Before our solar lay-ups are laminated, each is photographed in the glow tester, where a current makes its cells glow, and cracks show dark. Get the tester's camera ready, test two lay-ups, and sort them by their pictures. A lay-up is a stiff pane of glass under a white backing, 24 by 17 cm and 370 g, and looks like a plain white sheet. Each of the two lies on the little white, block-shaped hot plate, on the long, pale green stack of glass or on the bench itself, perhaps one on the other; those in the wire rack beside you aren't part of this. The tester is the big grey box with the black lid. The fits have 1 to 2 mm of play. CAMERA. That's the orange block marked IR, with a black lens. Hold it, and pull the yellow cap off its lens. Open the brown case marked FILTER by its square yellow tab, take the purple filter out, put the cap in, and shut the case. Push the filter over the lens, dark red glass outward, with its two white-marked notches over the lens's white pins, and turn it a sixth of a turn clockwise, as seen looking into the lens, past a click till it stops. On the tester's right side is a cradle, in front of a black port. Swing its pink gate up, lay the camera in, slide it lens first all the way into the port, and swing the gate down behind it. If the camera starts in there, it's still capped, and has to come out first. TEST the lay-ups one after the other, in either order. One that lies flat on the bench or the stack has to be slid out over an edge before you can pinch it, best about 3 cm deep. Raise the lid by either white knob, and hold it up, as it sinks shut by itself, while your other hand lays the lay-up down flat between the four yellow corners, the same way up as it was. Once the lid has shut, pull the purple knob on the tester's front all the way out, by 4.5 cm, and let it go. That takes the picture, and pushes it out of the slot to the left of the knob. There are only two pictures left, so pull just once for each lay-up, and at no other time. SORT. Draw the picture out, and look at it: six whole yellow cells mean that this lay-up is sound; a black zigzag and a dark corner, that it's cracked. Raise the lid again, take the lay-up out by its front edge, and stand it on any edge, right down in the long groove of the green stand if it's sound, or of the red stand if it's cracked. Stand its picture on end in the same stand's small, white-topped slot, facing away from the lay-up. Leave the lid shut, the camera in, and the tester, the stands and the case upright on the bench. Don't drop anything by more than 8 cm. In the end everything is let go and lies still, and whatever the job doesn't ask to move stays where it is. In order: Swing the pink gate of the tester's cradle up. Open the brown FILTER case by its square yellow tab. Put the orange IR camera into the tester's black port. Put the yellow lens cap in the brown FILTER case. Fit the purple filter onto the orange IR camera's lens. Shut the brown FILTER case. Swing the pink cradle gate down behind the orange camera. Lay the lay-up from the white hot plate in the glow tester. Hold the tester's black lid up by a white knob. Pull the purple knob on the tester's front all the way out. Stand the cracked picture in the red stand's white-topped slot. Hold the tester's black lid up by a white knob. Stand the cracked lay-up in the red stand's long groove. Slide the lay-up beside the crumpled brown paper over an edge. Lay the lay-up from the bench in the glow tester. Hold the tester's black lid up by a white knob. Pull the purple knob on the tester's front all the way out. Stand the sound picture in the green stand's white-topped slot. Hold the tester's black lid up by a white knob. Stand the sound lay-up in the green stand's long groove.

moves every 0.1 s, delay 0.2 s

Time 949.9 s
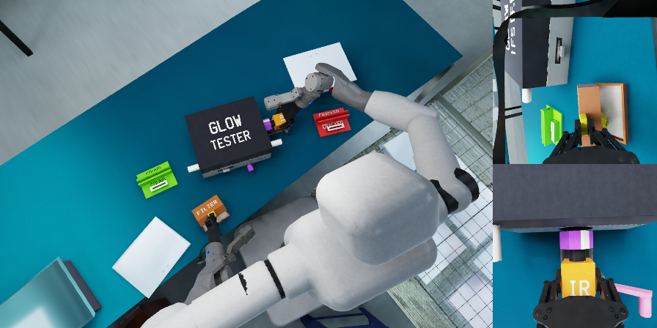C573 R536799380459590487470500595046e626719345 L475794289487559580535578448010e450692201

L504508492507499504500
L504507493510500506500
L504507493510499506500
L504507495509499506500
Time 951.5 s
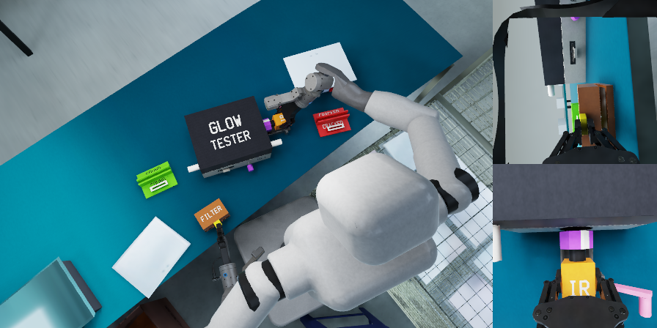C573 R536799380459590487470500595046e626719345 L479801282476514596508599488010e476721189

L501502500504500502500e514508498
L501502500504500502500e516509497
L500502499503499502500
L500502499503499502500
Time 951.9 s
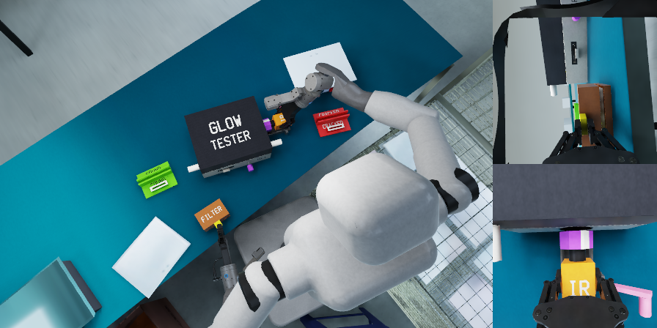C573 R536799380459590487470500595046e626719345 L480802282476509597505600492010e480725189

L500502500504500502500
L500502500504500502500
L500502500504500502500e515509500
L500502500503500502500e517509500
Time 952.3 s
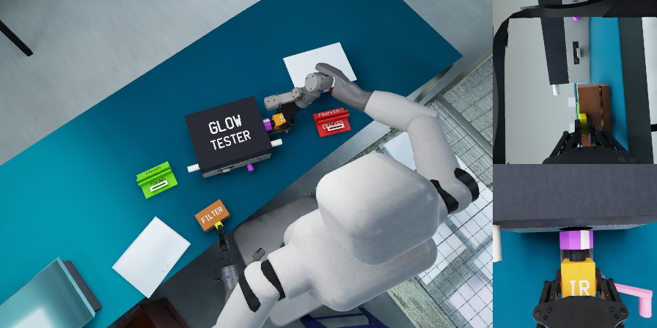C573 R536799380459590487470500595046e626719345 L480803281475504597502600497010e484728189

L498501500
L498500500
hold
hold
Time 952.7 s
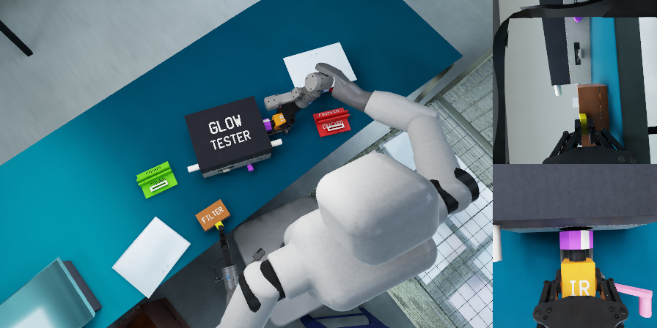C573 R536799380459590487470500595046e626719345 L480804282476500597500600500010e488730189

R500503500499500498490
R500506499498500498490
R498506500
R498505501
R498505500
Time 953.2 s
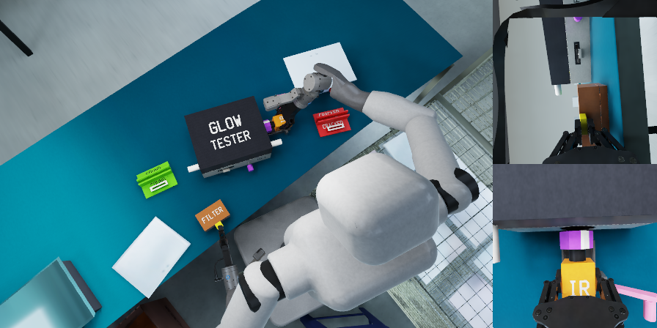C573 R536801379461591486470502595046e625719345 L480804281476500597500600500010e488730189

R499505500
R499505500
R499505500
R499505499
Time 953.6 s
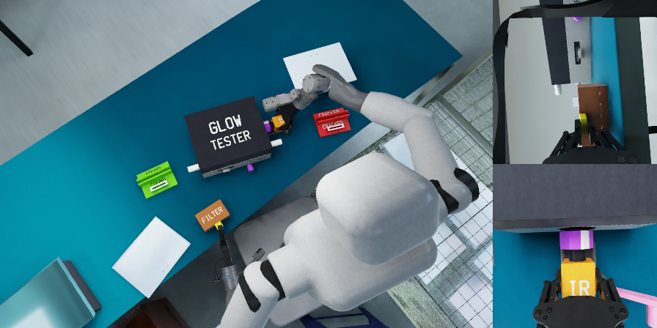C573 R535803379461591485470502595046e624720345 L480804282475500597500600500010e488730189

R499505499
R499503500
hold
hold
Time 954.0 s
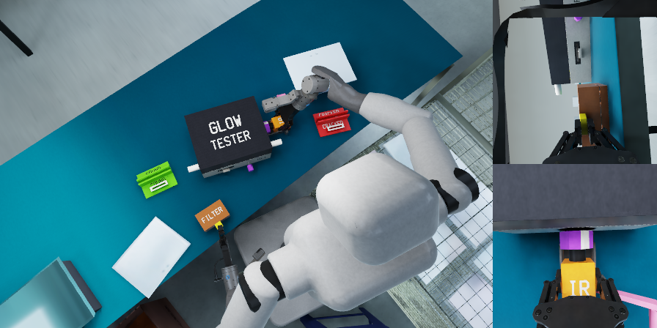C573 R535805379461591486470502595046e623720344 L480804282475500597500600500010e488730189

hold
R497500499
R493499498
R490499497
R490499496
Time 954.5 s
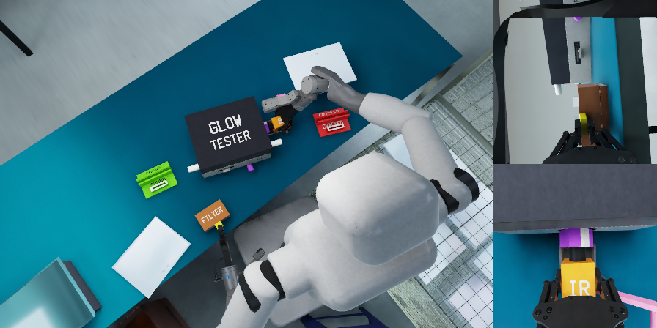C573 R534805379461591486470502595046e622720344 L480804282475500597500600500010e488730189

R491499497
R491499497
R492499497
R495499498
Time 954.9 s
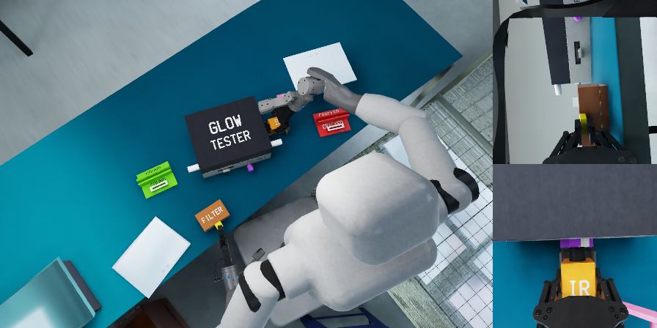C573 R531805378461591486470502595046e620721344 L480804282475500597500600500010e488730189

R496499498
R494499498
R493499498
R494499498
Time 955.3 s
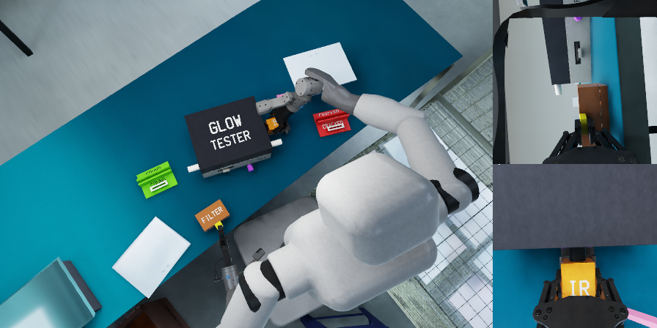C573 R529805378461591486470502595046e619721344 L480804282475500597500600500010e488730189

R497499499
R497499499
R497499499
R497499499
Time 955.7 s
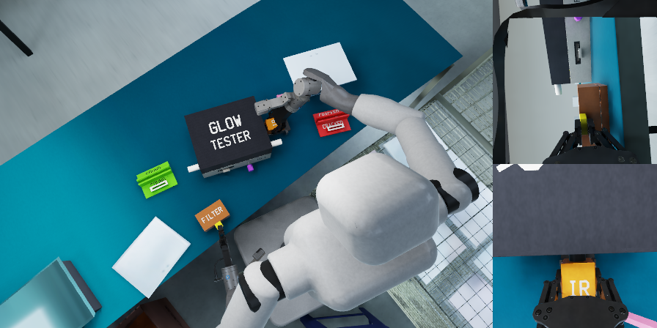C573 R528805377461591486470502595046e618721344 L480804282475500597500600500010e488730189

R497499499
R497499499
R497499499
R497499499
R497499499501500500514
R497499499501500500513
R497499499500500501510
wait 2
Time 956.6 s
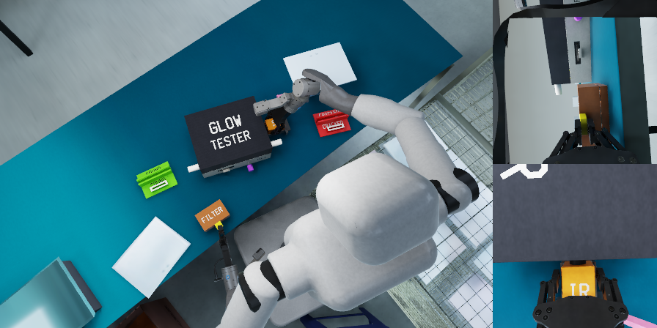C573 R527805377460591486470501595057e618721344 L480804282475500597500600500010e488730189

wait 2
R507487502
R513474505
R517467522507501497493
R517467534512501494493
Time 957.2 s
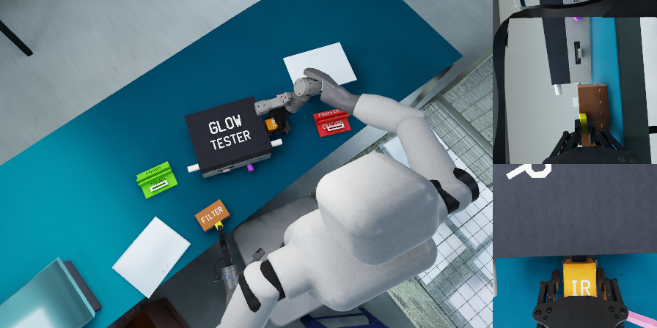C573 R529802377460591486470502595057e620720345 L480804282475500597500600500010e488730189

R515474536513501494487
R514482533512501495491
R512488527510500495494
R507492517507500497500
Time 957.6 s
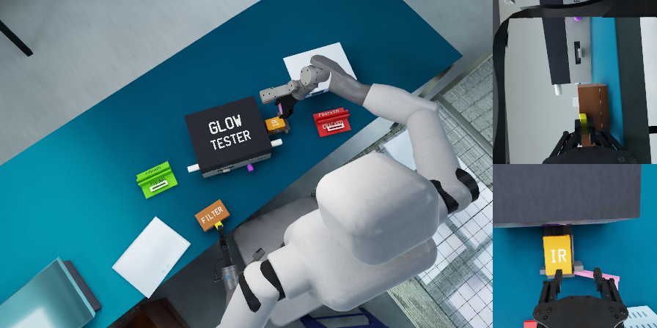C573 R535792387466594498471492595048e624714348 L480804282475500597500600500010e488730189

R506495514506501498491
R507498515505501497491
R507498515505500497494
R505497512504500498500
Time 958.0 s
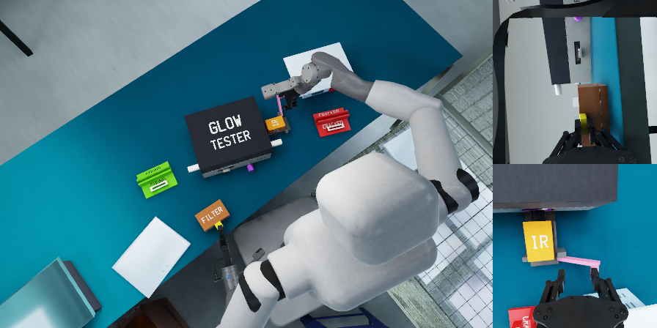C573 R539789396471595510471482594038e625711349 L480804282475500597500600500010e488730189

R503498509503500498500
R503498508503501499500
R502498507503501499500
R503499505
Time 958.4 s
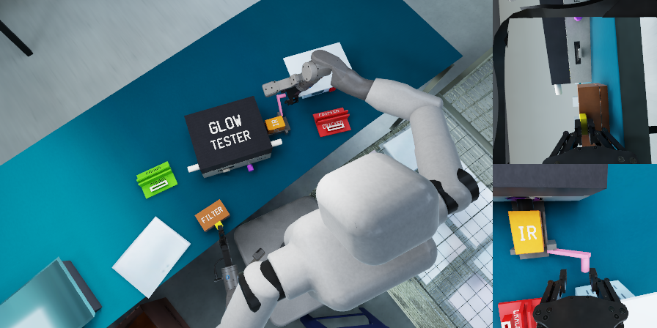C573 R541788401474595515471478593035e625710350 L480804282475500597500600500010e488730189

R503499506502500499500
R503499507
R503498506502500499500
R502499504
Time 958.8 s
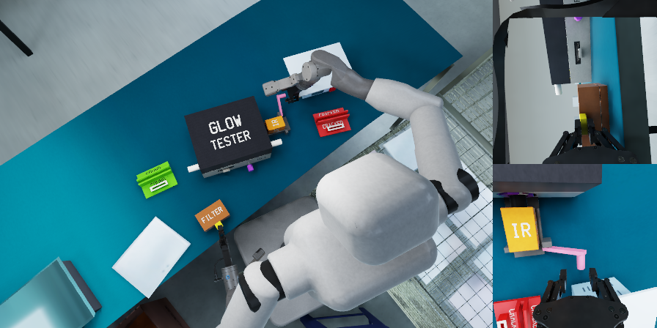C573 R541788402475595517471476593035e625710350 L480804282475500597500600500010e488730189

R501499502
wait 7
R498509503
R495519506
R494523503
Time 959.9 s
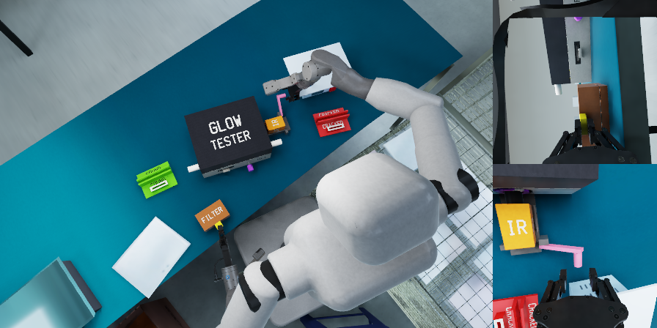C573 R542788404476595519471474592035e624710350 L480804282475500597500600500010e488730189

R494522501
R496516500
R497511498
R498506499500500500476
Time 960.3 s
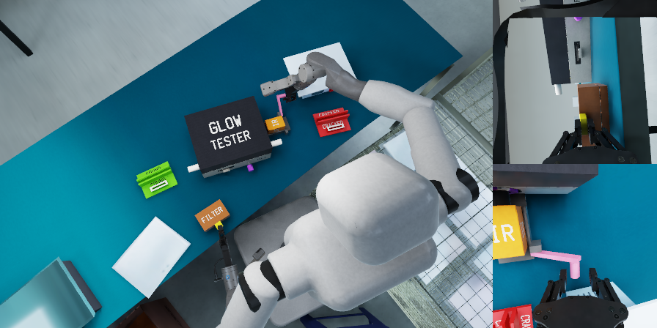C573 R540795407476595520471474592035e620712349 L480804282475500597500600500010e488730189

R498503498500500500476
R499502497500500500484
hold
hold
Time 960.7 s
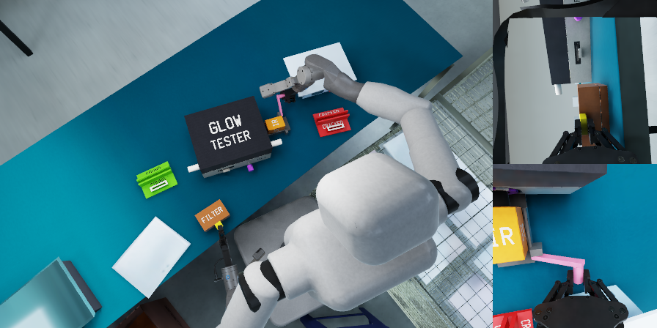C573 R540797406477595520471474592015e619713349 L480804282475500597500600500010e488730189

hold
R501493493500500500508
R503487486
R505486481
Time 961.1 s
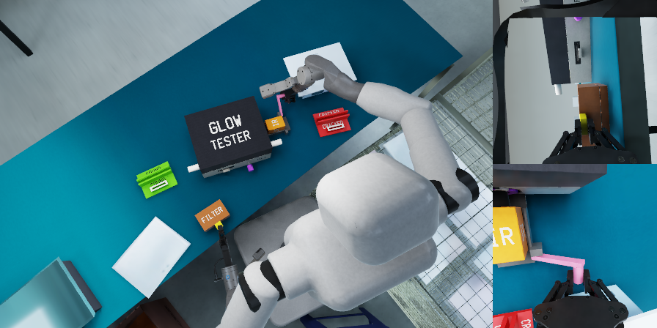C573 R540797406477595520471474592015e619713349 L480804282475500597500600500010e488730189

R505488479
R506492477
R506495476
R507499475
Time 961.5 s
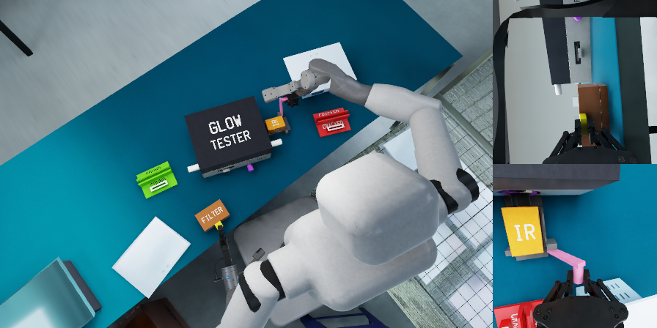C573 R542792399477595520471473592015e626712348 L480804282475500597500600500010e488730189

R507502474
R507506474
R507509474
R507514475
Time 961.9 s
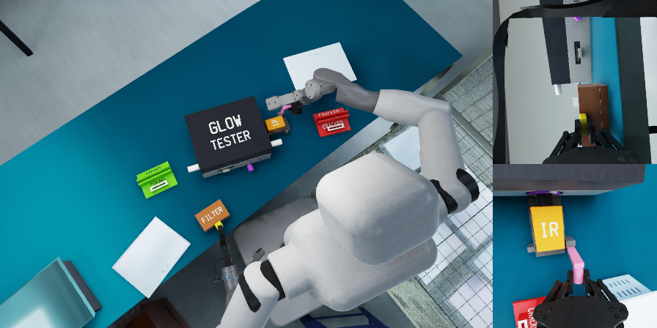C573 R545791390476595521471473592015e633713346 L480804282475500597500600500010e488730189

R507517475e509513488
R506521477498499500506e507515488
R506522480
R504514490
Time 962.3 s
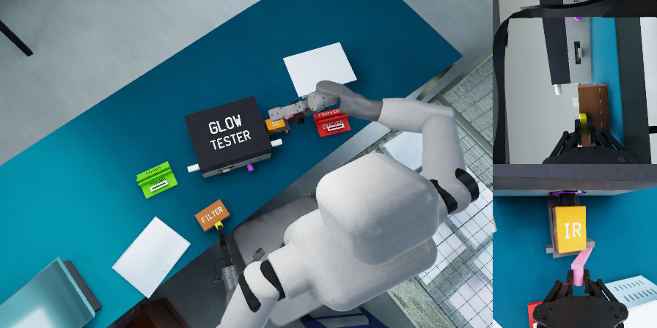C573 R547795382476595521471473592014e637716343 L480804282475500597500600500010e488730189

R503513494500500500504
R502514495
R502515495
R501509498
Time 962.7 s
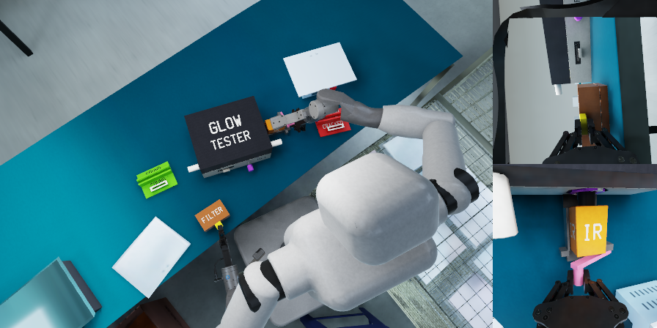C573 R549801378476595519471474592014e638719340 L480804282475500597500600500010e488730189

R501507499
R501508499
R501508500
R501505500
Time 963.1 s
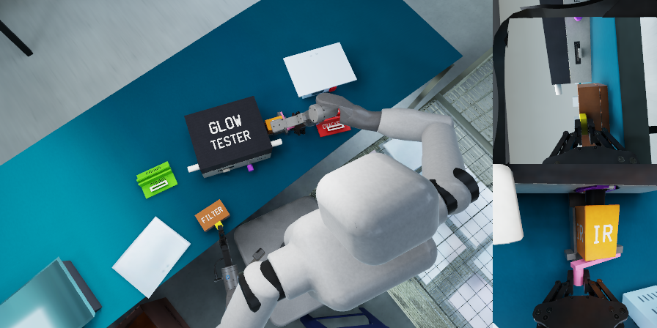C573 R549805376476595519471474592014e638721339 L480804282475500597500600500010e488730189

R501505500
R501506500
R501506500
R501506500
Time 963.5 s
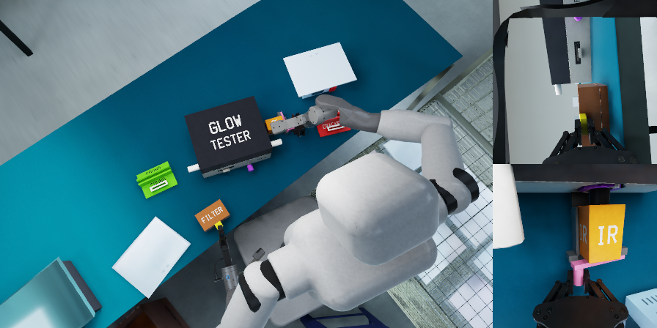C573 R549807376476595519471474592014e638722338 L480804282475500597500600500010e488730189

R501505501
R500503501
hold
hold
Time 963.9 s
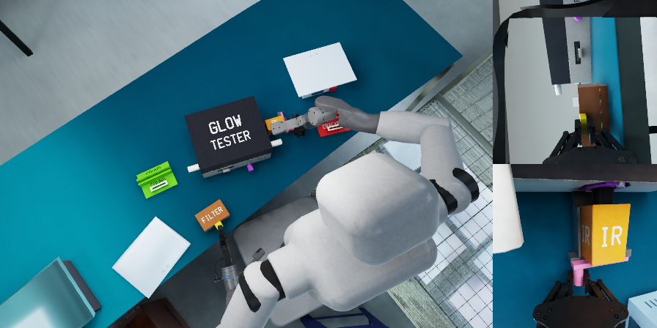C573 R549809376476595519471474592014e637722338 L480804282475500597500600500010e488730189

hold
R500500501500500500516 L500500500500500500519
R500500501500500500516 L500500500500500500519
R500500500500500500512 L500501499500500500513
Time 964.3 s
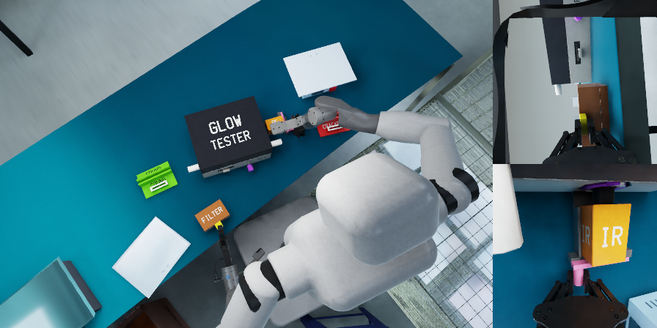C573 R549809376476595519471474592014e637722338 L480804282475500597500600500010e488730189

hold
hold
hold
hold
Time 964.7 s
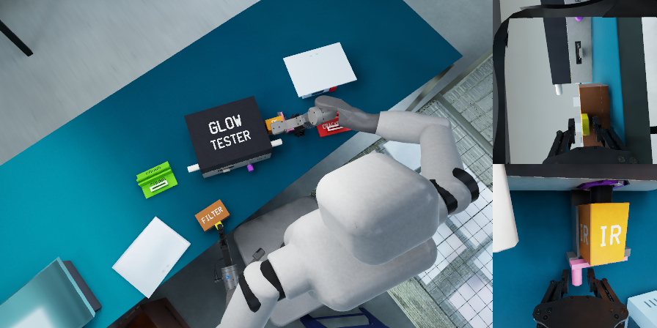C573 R549809377476595520471474592029e638722338 L480804282475500597500600500028e488730189

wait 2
R502495498 L502499495
R503489498 L503498490
R505485500501500500500 L504498486499501499500
R504484501502500501500 L504497486
R504485500 L504497487e510493489
R503482505507497504500 L508482490495505497500e495471479
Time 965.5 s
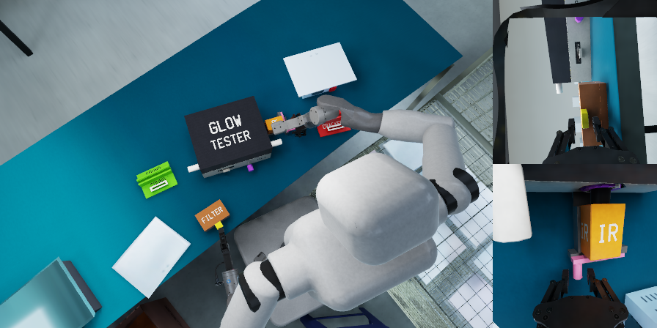C573 R550805375475595520471473592029e640721338 L481803278476500597501600500028e488728187

R501477510513495508500 L509467490490508494500
R503478511515494509500 L506463498490511494505
R504480510515494509500 L503470507491510494505
R508486508512496507500 L498479511493508496505
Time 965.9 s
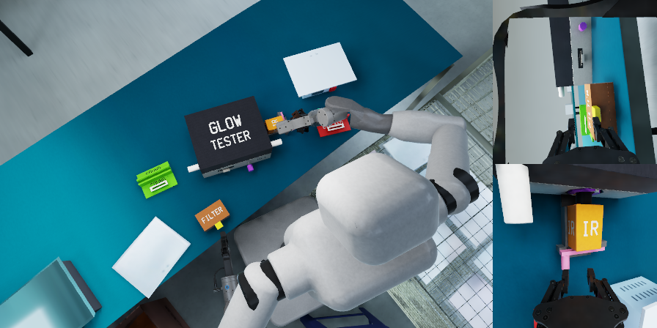C573 R549796378466589530469459586029e646718336 L484796274484511598506599490028e483716182

R510493505508497505500 L497486511495506497500
R510495505507497504500 L496490511496505497500e482483506
R510495506507497504500 L495490511496505497500
R507497503504498503500 L496493507498503499500
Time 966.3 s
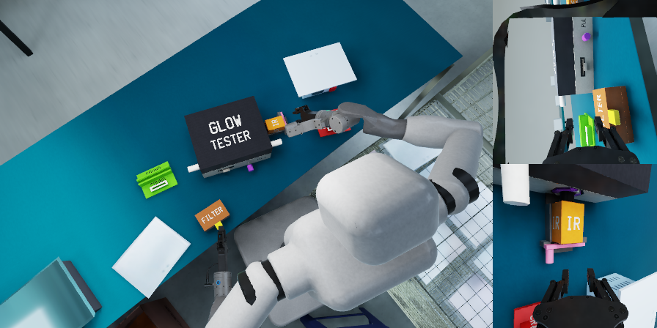C573 R551791381455579542469442576029e655716332 L483789278495521598510597480034e469703183

R509499504504499502500 L497493508498503499500
R510498506506498503500 L496494510496503498500
R514499506507498504500 L495492512496505498500
R515500505506498504500e513495488 L495493512497505497500
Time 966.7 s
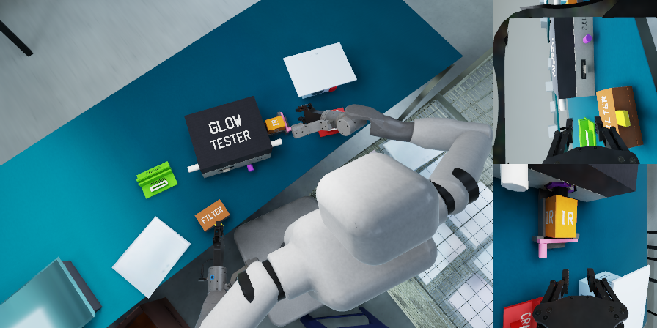C573 R553789383449573546470435570029e659714329 L481786281500526597511596475034e464698186

R513501504505498503500 L495494511497504498500
R514501506505498503500 L495493511497504498500
R515500507506498503500 L496493511497504498500
R517500507507498503500 L496494512496504498500
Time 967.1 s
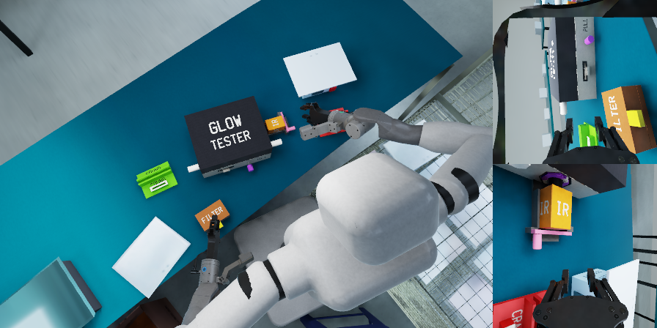C573 R557788385443565550472427562029e664711325 L478784286506530595513594469034e456692192

R515501506507498503500 L496494512496504498500
R515502506506498502500 L497494511497505498500
R515501505505498503500 L497495510497505498505e474482556
R515501506506498503500 L500498510496506498505
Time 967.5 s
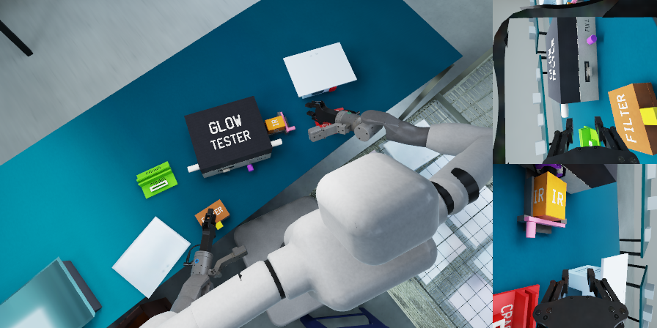C573 R562787388438557554474420554029e667709323 L475781291511534593515592464034e448685203

R516501506506498503500 L495496511497504498500
R515501506506498503500 L495496512498504499500
R515502506506498502500 L495497511498503499500
R515502505505498503500 L493498511497502499500
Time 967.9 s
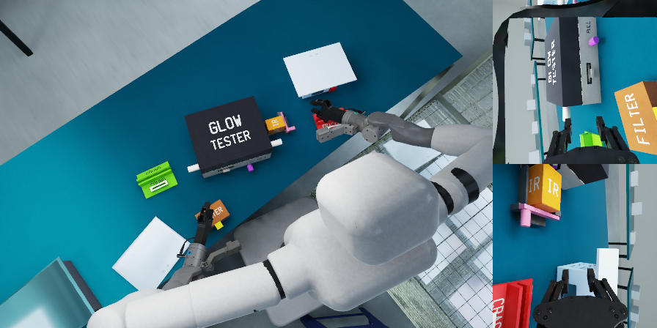C573 R566785390433548556477414546029e669707322 L473780295518538591515590459038e441679220

R515501505505498503500 L492499511498502499500
R515502506506498503500 L492500512498502499500e500496501
R515501505506498503500 L491500512498502500500
R515502505506498503500 L490498514499502500500
